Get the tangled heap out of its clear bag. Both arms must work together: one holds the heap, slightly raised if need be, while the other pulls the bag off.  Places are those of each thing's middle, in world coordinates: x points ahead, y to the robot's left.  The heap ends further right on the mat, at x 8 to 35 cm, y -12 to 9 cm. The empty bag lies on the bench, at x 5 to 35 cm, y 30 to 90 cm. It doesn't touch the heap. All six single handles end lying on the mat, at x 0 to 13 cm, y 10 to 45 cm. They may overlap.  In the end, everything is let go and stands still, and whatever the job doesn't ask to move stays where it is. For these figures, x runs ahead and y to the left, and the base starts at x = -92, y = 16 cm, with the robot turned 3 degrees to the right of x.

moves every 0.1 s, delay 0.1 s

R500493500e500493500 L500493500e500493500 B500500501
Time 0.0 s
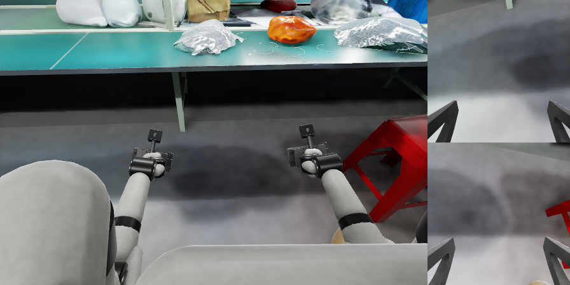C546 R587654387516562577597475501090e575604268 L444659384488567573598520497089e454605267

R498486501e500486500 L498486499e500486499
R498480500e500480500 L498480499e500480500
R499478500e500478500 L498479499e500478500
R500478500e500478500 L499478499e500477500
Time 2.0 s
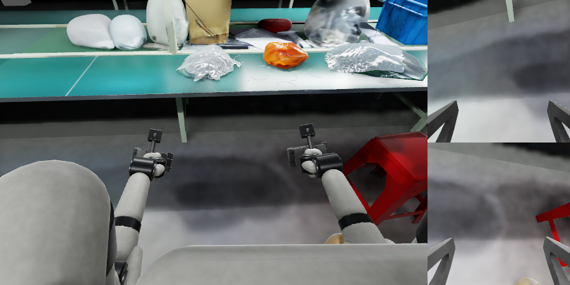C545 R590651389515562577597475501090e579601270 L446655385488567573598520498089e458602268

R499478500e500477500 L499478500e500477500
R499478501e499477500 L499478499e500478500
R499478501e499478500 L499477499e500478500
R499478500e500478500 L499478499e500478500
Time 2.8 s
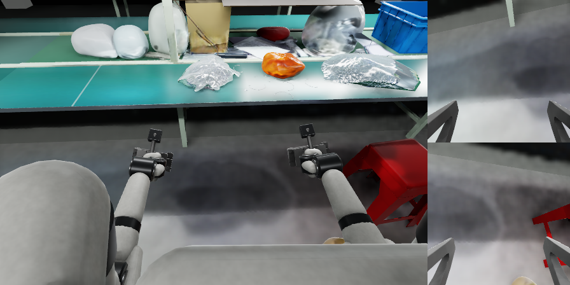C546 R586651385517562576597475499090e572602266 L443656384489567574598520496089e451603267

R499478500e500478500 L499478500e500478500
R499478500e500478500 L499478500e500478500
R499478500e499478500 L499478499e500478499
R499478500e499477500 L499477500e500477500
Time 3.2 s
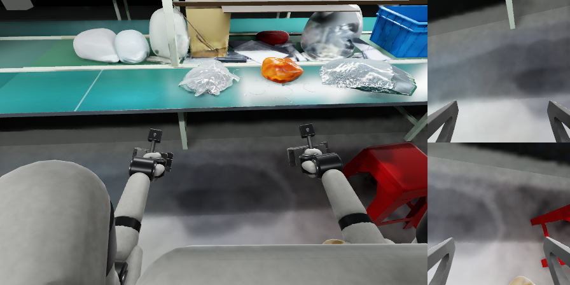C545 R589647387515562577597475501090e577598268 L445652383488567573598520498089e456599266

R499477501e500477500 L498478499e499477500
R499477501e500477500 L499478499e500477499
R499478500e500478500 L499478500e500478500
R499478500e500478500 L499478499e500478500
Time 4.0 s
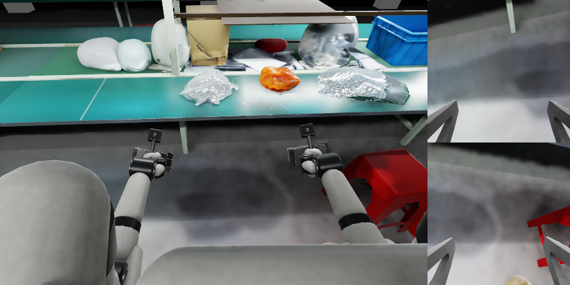C546 R586647384515562577597475501090e575599265 L443652380488567573598520498089e454599263

R499496500e500495501 L499496499e500495500
Re499497500 L499498499e500497500
Re499497500 Le500497500
Re499497501 Le500497500
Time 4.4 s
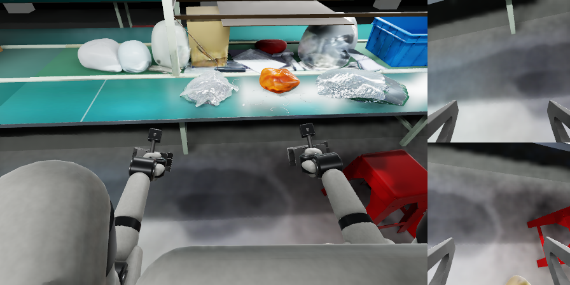C546 R589654385515562577597475501090e578605266 L446659381488567573598520498089e457605264

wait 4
R497496493497496499460 L495497492498504501500
R493493485493491499460 L491494484495509501500
R489489472488485498460 L483492469491516502500
R489489462485481497467 L476492457488521503500
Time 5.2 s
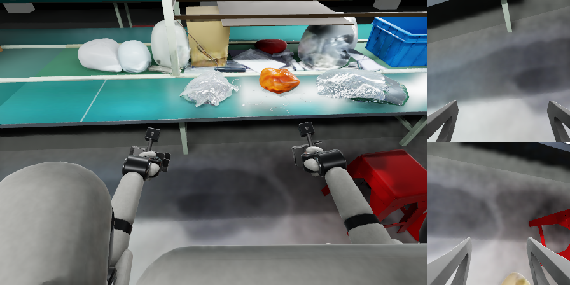C546 R587651381510567574596474510048e583604263 L445656378494569572597520488089e450604260

R487488458483478497483 L471491449486524504500
R489488457482478496495 L467489447485524505500
R488486457483478496500 L469488447486525505500
R488484459483478496500 L471488447486526505500
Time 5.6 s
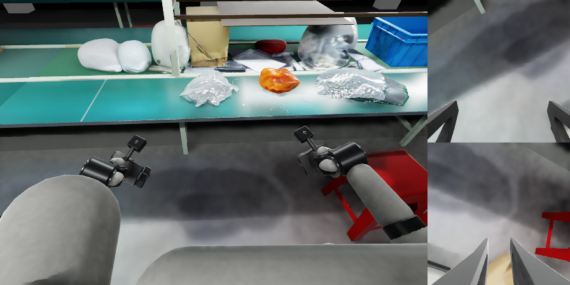C546 R580647365493582556587478544022e599595258 L435651359513581557587518454089e429592248

R489481461483478496500 L472490446485527504500
R490479462484478496500 L475490446485527504500
R490479462484478496500 L475491447485526504500
R490481461484478495500 L480495446484525503500
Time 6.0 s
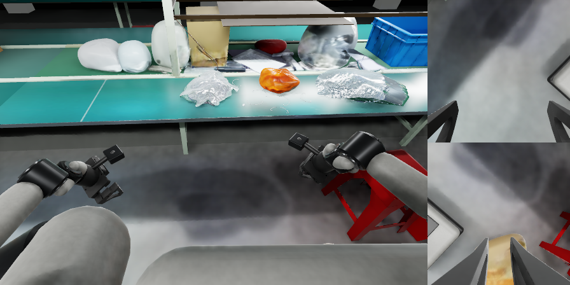C546 R574642350483592534571487570022e612581258 L424646342523590538568513428089e415576239

R493483470488483496500 L486500454487519502500
R498484481492488497500 L486503465490513502500
R501490493496494498500 L493503481495507500500
R501494500499497499500e502487504 L495500493e504505495
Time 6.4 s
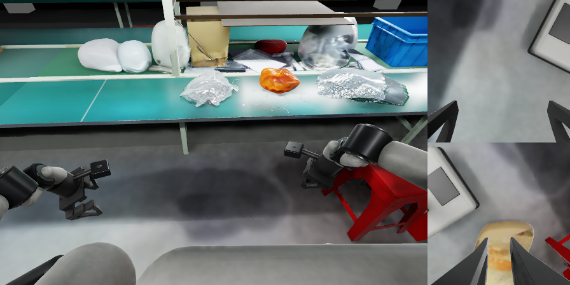C546 R570637336482598511551500586022e619565262 L418643324529595514544500410089e414572230

R500497502e501492502 L497499499e503505497
R501497503 L499498501
R502497503
R502498502 L499498500
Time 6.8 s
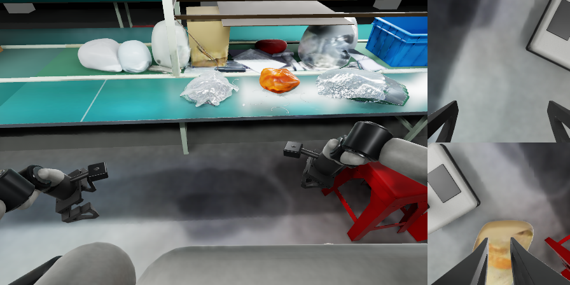C546 R570636335482598510549501587022e619562263 L417644324528595514544500410089e414573230

R501498501 L499498500
hold
hold
hold
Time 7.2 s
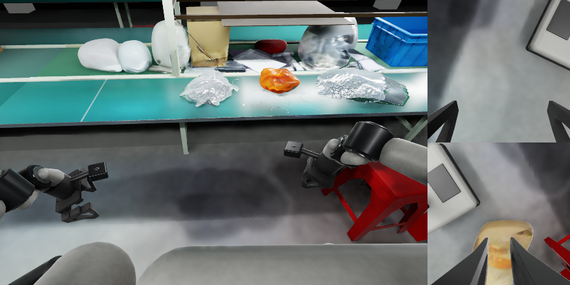C546 R570636335482598510549500587022e619562264 L417643324528595514543500410089e414573230

hold
B505500500
B510500500
B515499500
B519499500
B520499500
B520499500
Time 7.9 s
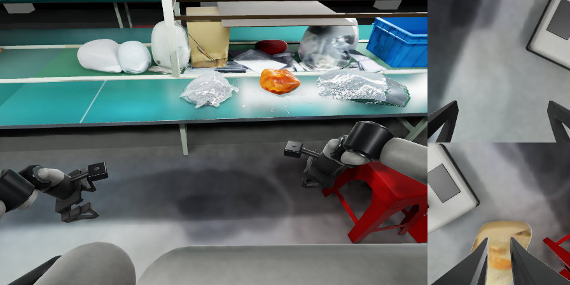C546 R567632340482598510548500588022e617559268 L413640326528595514544500410089e412570232

B520499500
B520499500
B520499500
B520498500
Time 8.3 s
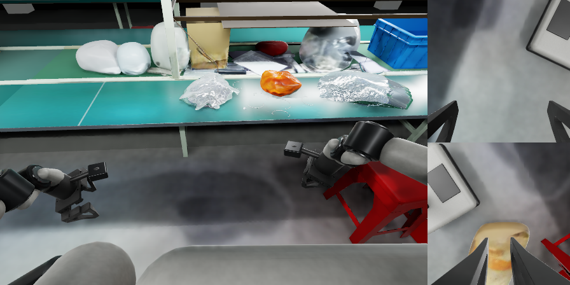C546 R569633335482598510549500587022e618559263 L415641324528595514543500410089e413570230

B520498500
B520498500
B520498500
B520498500
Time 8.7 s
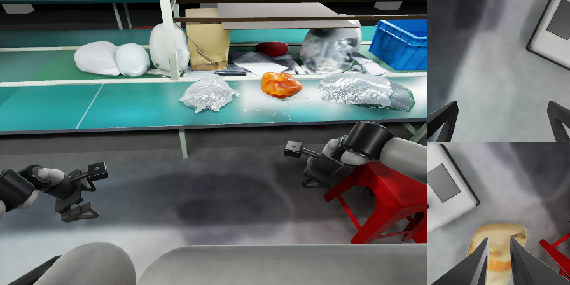C546 R569635339482598510550500587022e617561267 L415643329528595513542500409089e412572235

B520498500
B520499500
B520499500
B520499500
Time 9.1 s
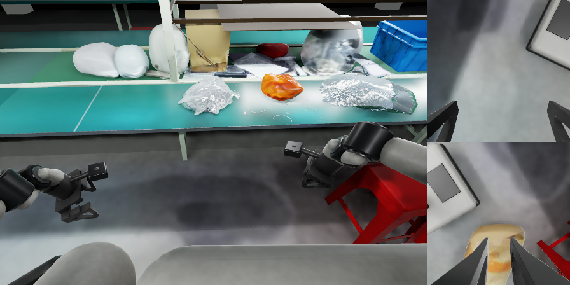C546 R568634339482598510549500587022e618560267 L415642327528595514543500410089e413571233

B520499500
B520498500
B520498500
B520498500
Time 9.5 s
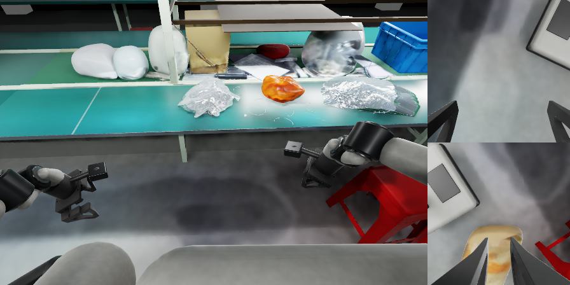C546 R569634339482598510549500587022e618560267 L416641327528595514543500410089e413571233

B520498500
B520498500
B520499500
B520499500
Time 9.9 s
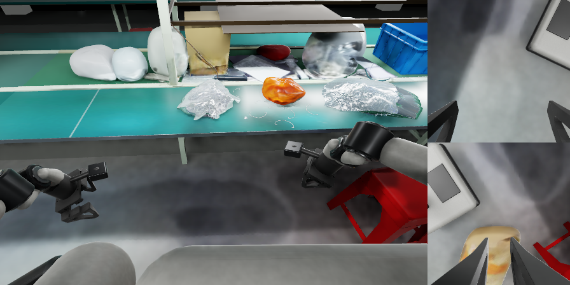C546 R568634338482598510548500588022e618560266 L415641325528595514544500410089e413571231

B520499500
B520498500
B520498500
B520498500
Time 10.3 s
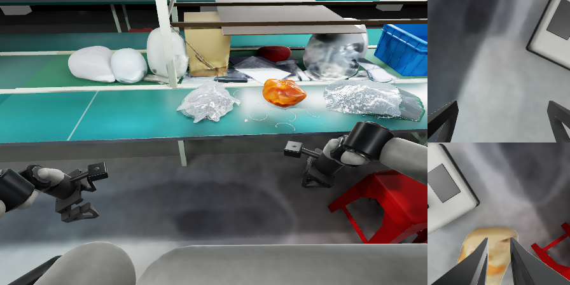C546 R569632334482598510549500587022e618558262 L415640322528595514543500410089e412569228

B520498500
B519499500
B520499500
B520499501
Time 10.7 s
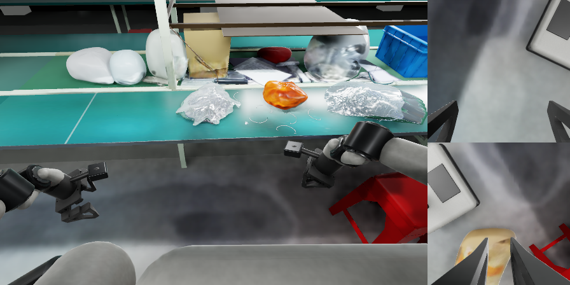C545 R570632340482598510549500587022e619558268 L417639327528595514544500410089e415569233

B520498500
B520498500
B520498500
B520498500
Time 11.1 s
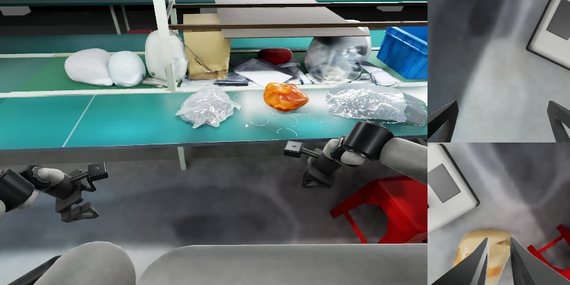C546 R568629339482598510549500587022e617555267 L414637328528595513543500410089e411566234

B520499500
B520499500
B520499500
B520498500
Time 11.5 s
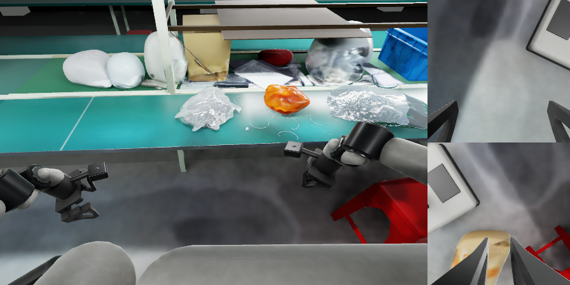C546 R571635343482598510548500588022e621561271 L418642330528595514544500410089e416572236

B520498500
B520498500
B520498500
B520499500
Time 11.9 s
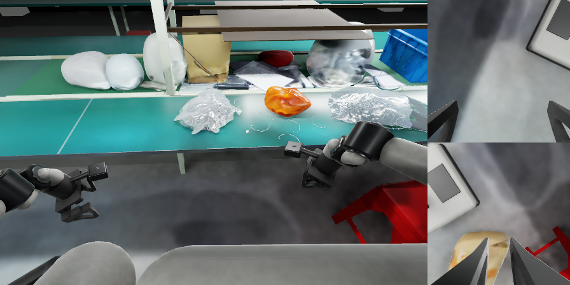C545 R568633342482598510548500588022e617560270 L414641328528595514544500410089e413571234

B519499500
B519499500
B520498500
B520498500
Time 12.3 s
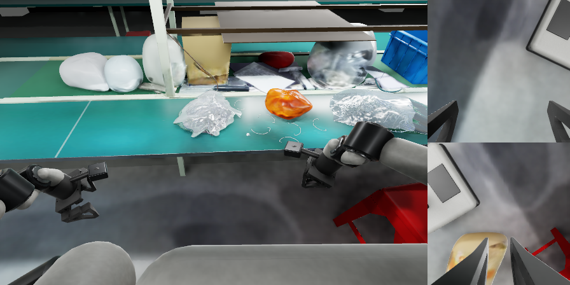C546 R567633339482598510549500587022e616560267 L414641326528595514543500410089e411571232

B520498500
B520498500
B520498500
B520498500
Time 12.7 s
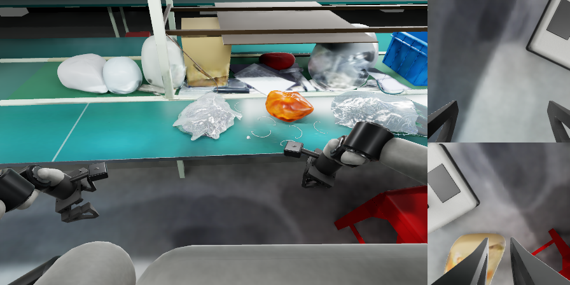C545 R564638338482598510549500587022e613564266 L411646326528595514543500410089e408575232

B520499500
B520499500
B520499500
B520499500
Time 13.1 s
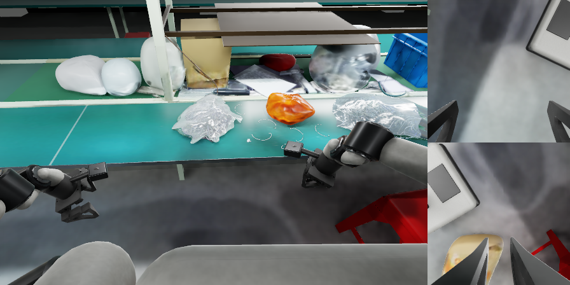C545 R567631339482598510549500587022e616557267 L413639327528595514543500410089e411568233

B520498500
B520498500
B520498500
B520498500
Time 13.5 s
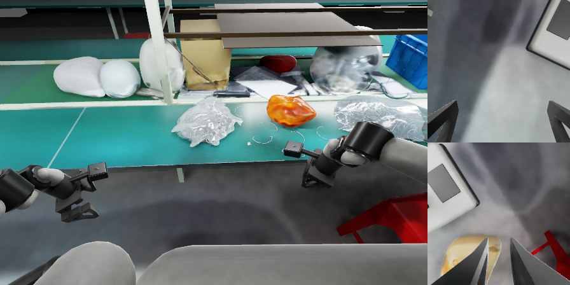C545 R568633338482598510551500586022e616559265 L414640329528595513541500409089e410570235

B520498500
B520498500
B520499500
B520499500
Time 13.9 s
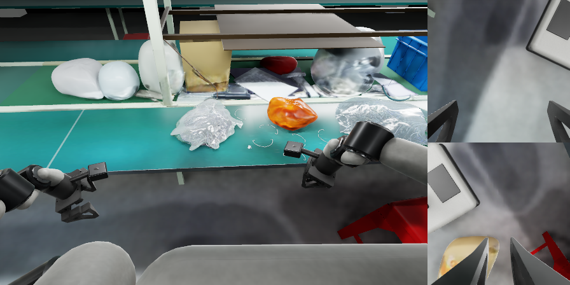C546 R564635339482598510550500587022e612561266 L410642328528595513542500409089e407572234

B520499500
B520499500
B520498500
B520498500
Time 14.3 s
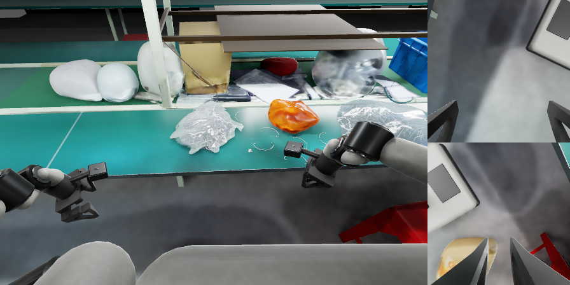C546 R564635333482598510550500587022e613562260 L411643322528595513542500409089e407572228

B520498500
B520498500
B520498500
B520499500
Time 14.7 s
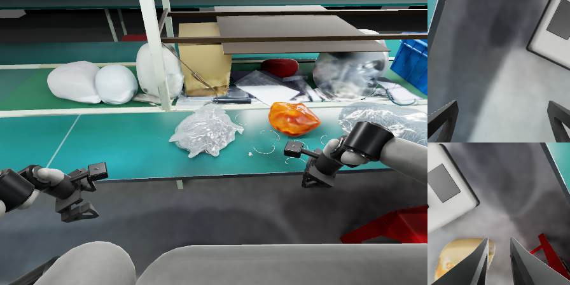C546 R569635339482598510549500587022e618561266 L415642327528595514543500410089e413572233

B520499500
B520499500
B520498500
B519498500
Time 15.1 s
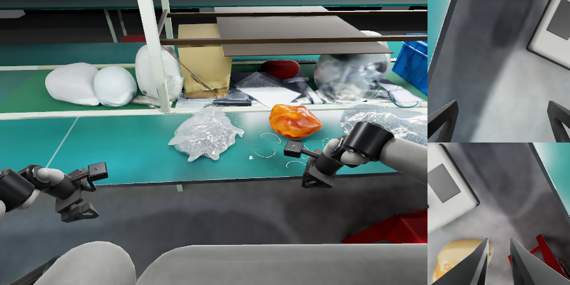C546 R567635337482598510549500587022e616562265 L413643324528595514544500410089e411573230

B519498500
B520498500
B520499500
B520499500
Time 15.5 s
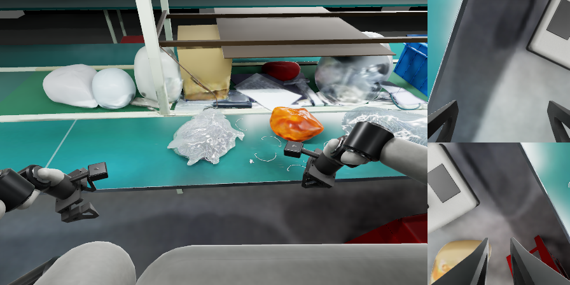C546 R569634338482598510549500587022e618560266 L416641325528595514544500410089e414571231

B520499500
B520498500
B520498500
B520498500
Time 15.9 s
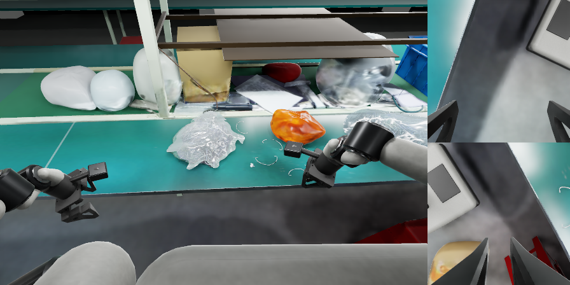C545 R569631342482598510550500587022e617558269 L415639332528595513542500409089e412569238

B520498500
B520499500
B520499500
B520499500
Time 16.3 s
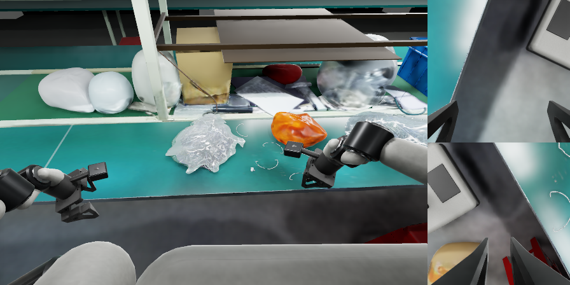C546 R569633338482598510549500587022e618560266 L415641327528595514543500410089e413571232

B520498500
B520498500
B520498500
B520498500
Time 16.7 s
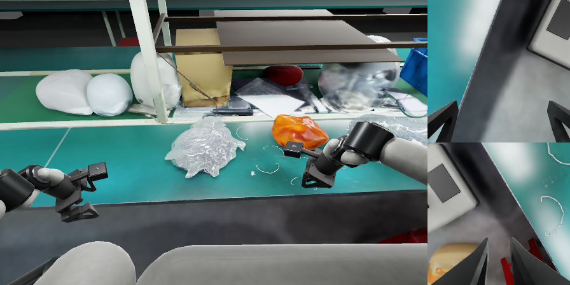C546 R568636338482598510550500587022e617562266 L414644327528595513543500410089e411573233

B520498500
B520499500
B520499500
B520499500
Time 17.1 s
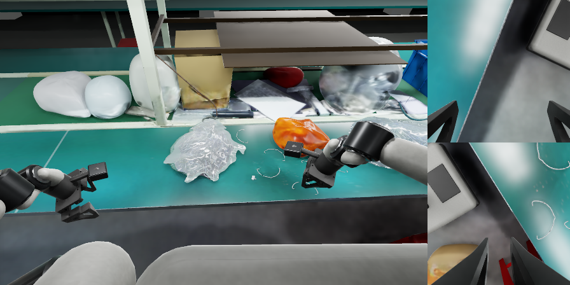C546 R567633339482598510549500587022e617560267 L414641327528595514543500410089e412570232

B520498500
B520498500
B520498500
B520498500
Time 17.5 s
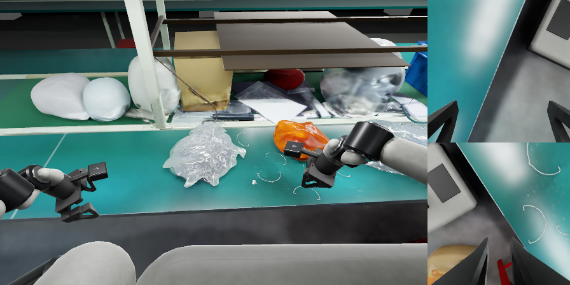C546 R567632340482598510549500587022e616558267 L413640328528595514543500410089e411569234

B520499500
B520499500
B520499500
B520498500
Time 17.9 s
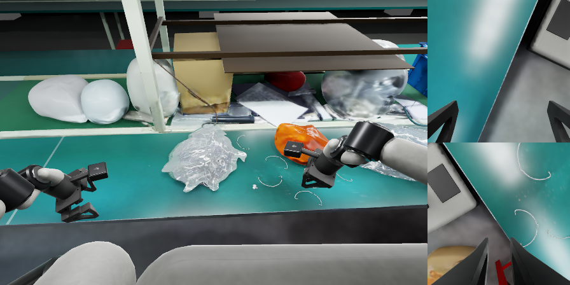C546 R569633338482598510549500587022e618560266 L416641327528595513543500410089e413570233

B520498500
B520498500
B520498500
B520499500
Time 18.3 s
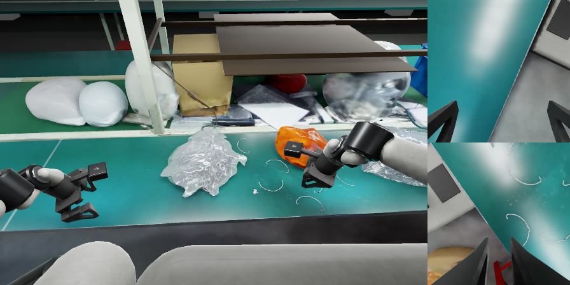C546 R567635339482598510549500587022e616561267 L414642327528595514543500410089e411572233

B520499500
B520499500
B520498500
B520498500
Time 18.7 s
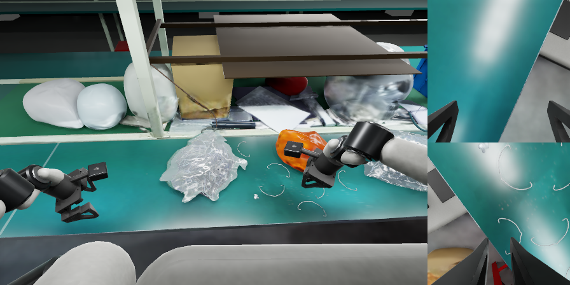C545 R567632341482598510549500587022e617559269 L414640328528595514544500410089e412569234

B519498500
B519498500
B519498500
B520499500
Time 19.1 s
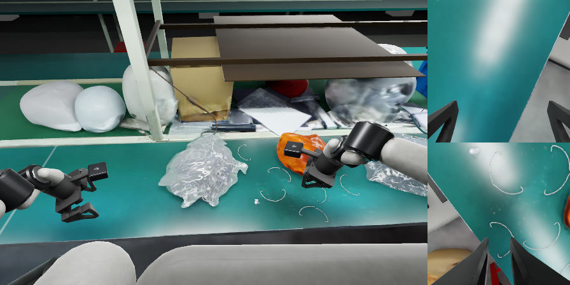C546 R569632339482598510548500587022e618558267 L415639326528595514544500410089e413569232

B520499500
B520499500
B520498500
B520498500
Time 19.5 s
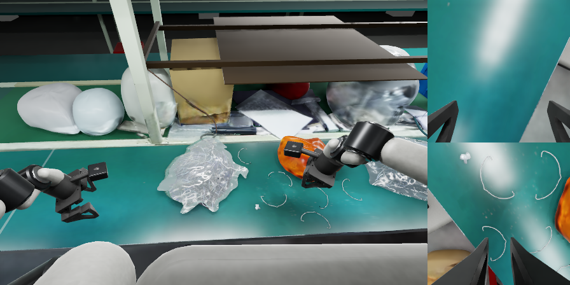C547 R566636332482598510550500587022e614562260 L412643322528595513542500409089e409573228

B520498500
B520498500
B520499500
B520499500
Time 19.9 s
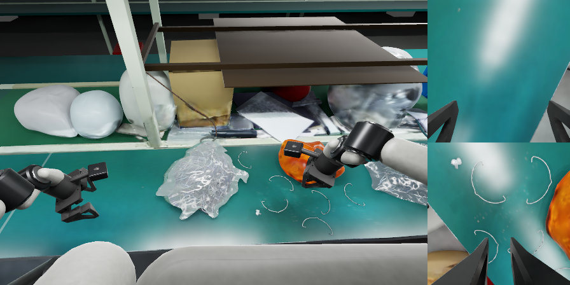C545 R565636339482598510549500587022e614562267 L411643327528595514543500410089e408573233

B520499500
B520498500
B520498500
B520498500
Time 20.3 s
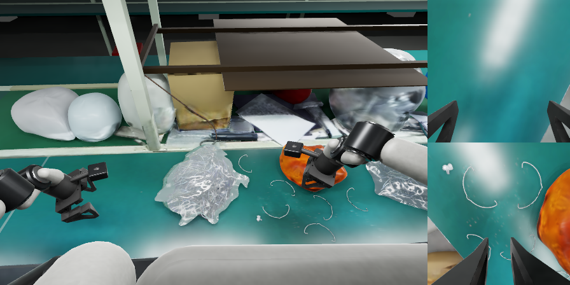C545 R567634339482598510549500587022e616560267 L413642327528595514543500410089e411571233

B520498500
B520499500
B520499500
B520499500
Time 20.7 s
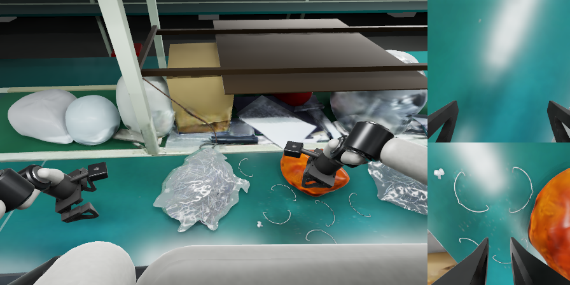C546 R570634337482598510549500587022e619561265 L416642325528595514543500410089e414572231

B520498500
B520498500
B520498500
B520498500
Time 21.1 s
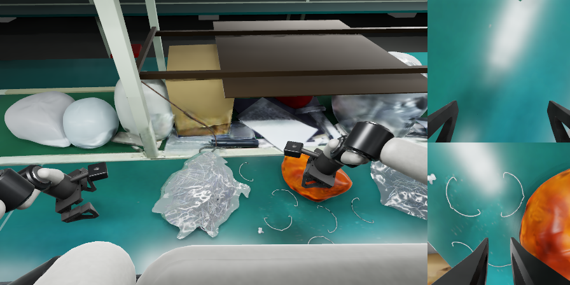C545 R568634341482598510548500587022e618560269 L415641328528595514544500410089e413571233

B515499500
B510499500
B505499500
hold
